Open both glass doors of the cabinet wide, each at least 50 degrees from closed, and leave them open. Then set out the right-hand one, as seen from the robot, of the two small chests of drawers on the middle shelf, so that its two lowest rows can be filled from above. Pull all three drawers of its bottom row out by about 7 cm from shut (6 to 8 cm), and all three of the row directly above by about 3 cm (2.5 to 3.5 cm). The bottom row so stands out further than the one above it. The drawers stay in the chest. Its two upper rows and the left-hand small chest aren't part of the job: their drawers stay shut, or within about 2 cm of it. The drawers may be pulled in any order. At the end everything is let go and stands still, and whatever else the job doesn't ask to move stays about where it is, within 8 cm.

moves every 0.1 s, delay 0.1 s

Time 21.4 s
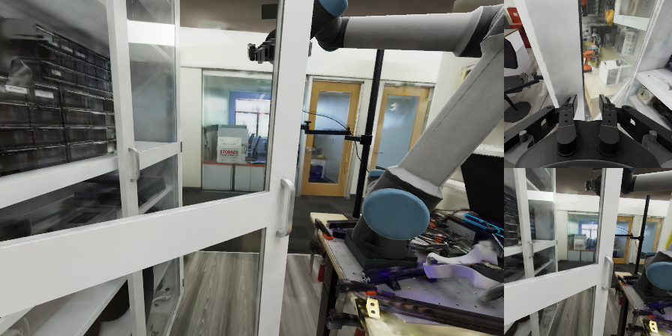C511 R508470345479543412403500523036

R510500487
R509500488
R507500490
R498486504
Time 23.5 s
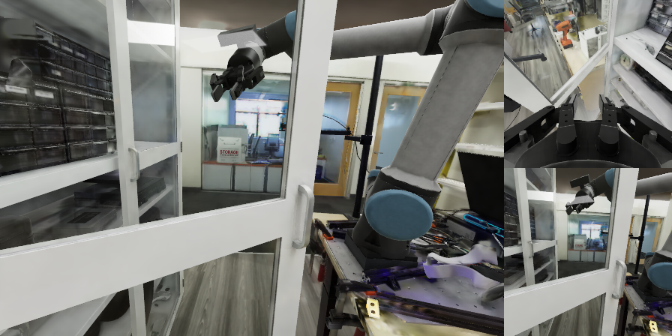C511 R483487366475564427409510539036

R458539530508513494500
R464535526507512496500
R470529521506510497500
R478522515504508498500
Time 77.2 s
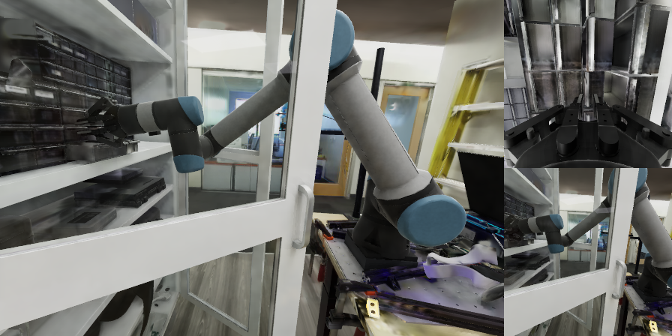C511 R390507386402520498520598500016

R489501500
R493501499
R497501499500500500484
R499500499500500500484
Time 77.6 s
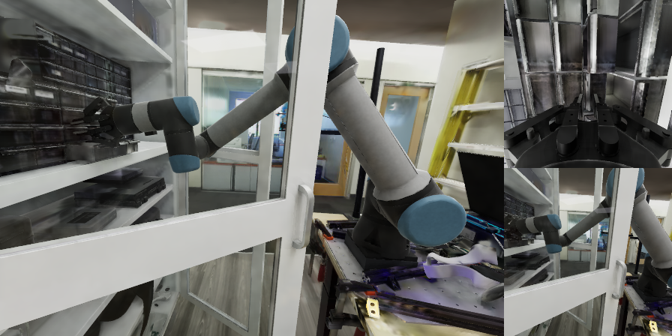C511 R387507386402520498520598500015

R499500499500500500485
R500499499500500500493
R500499499500500500493
R500499500500500500493
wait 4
R506499500
R512499500
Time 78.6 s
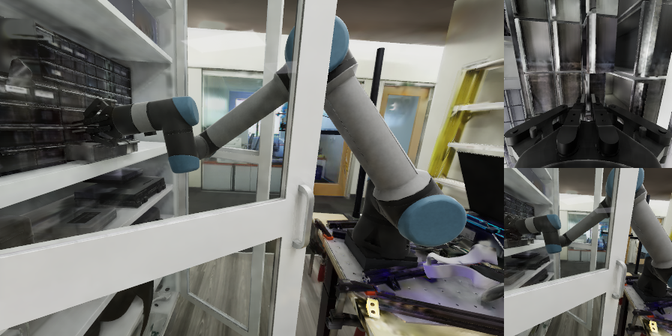C511 R387508386402521498521598500007

R517499500
R517499500
R517499500
R513499500
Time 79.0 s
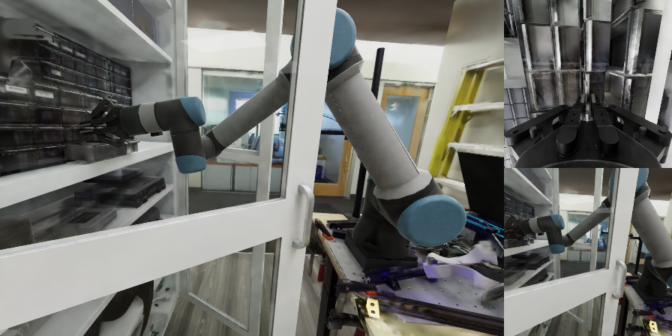C511 R392508386402521499521598500007

R507499500
R502499500
R501499500500499501514
R501499500500499501508
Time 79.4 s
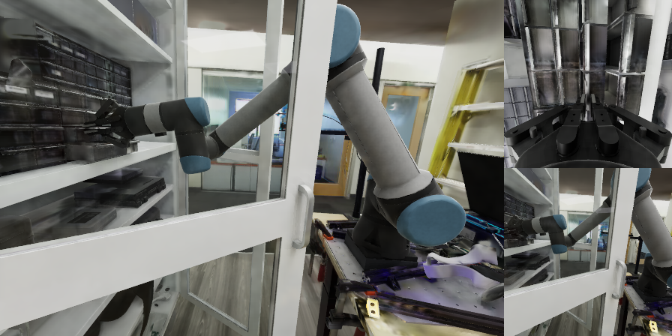C511 R394508386402521498521598500007

R501499500500499501508
hold
hold
hold
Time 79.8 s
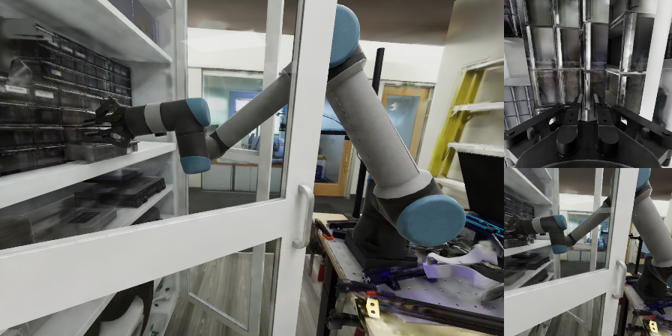C511 R394507386402520498520598500015

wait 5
R505500500
R511500500
R512477505
R508454511
R519441510501500494540
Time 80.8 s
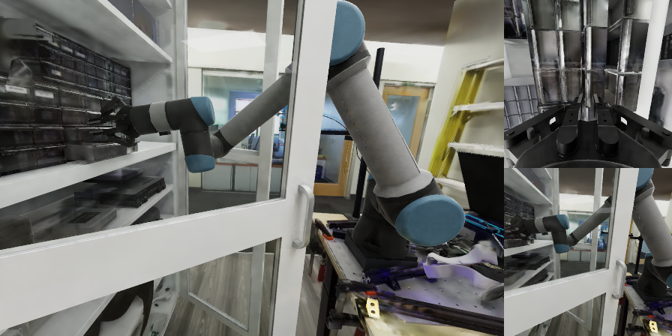C511 R398504387402520498520598500015

R533447505501500488540
R545450501501500484540
R545451501500501484540
R529468501500500490540
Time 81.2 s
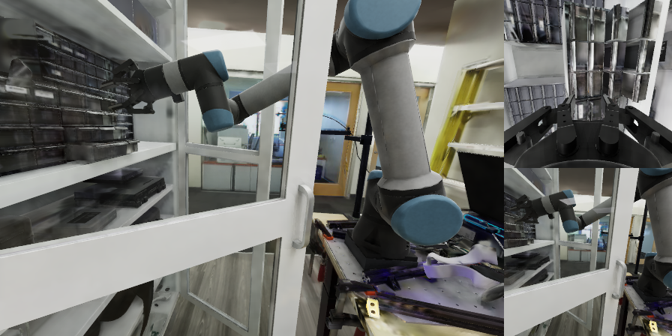C511 R411482389407536498536593501055

R513486500500500495530
R500500500500500500517
R499500500
hold
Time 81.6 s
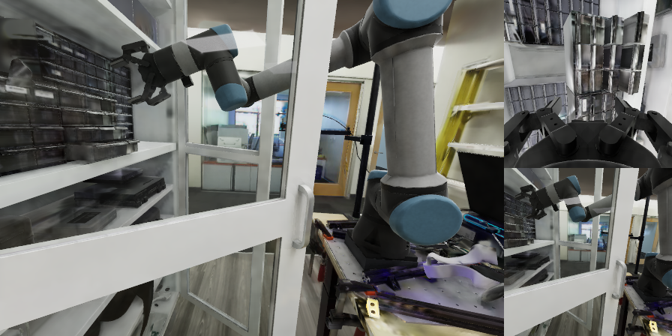C511 R414479389408540498540592500085

hold
hold
hold
hold
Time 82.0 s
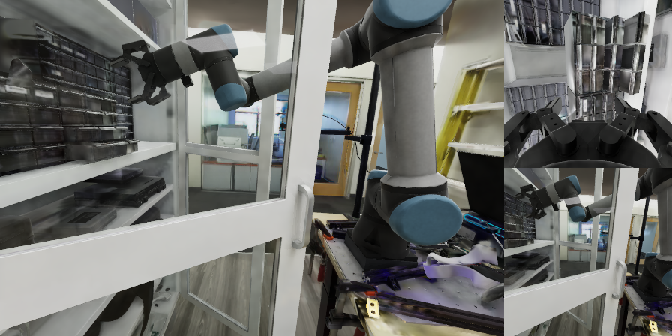C511 R414479389408540498540592500085

hold
hold
hold
hold
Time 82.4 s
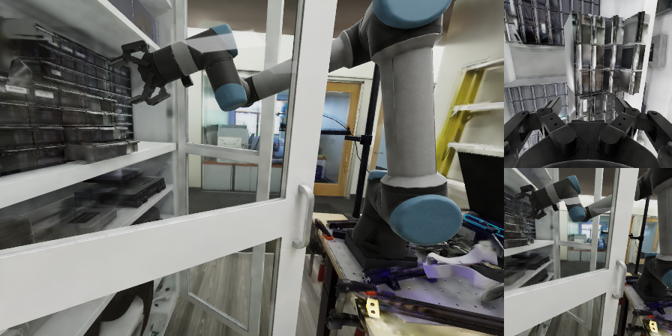C511 R414479389408540498540592500085

hold
hold
hold
hold
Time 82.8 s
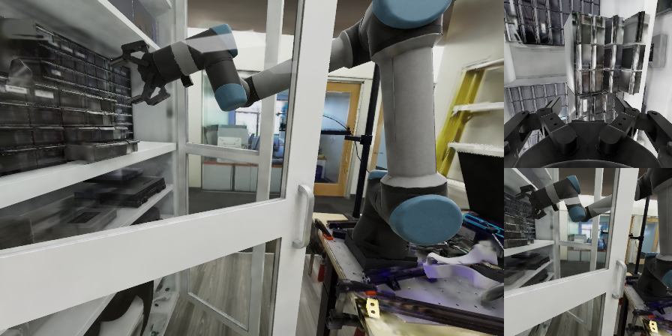C511 R414479389408540498540592500085

hold
hold
hold
hold
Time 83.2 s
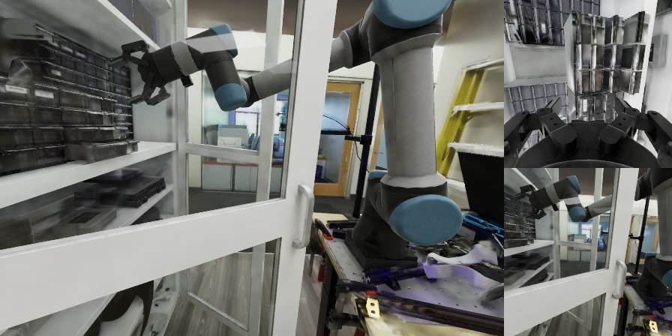C511 R414479389408540498540592500085

done
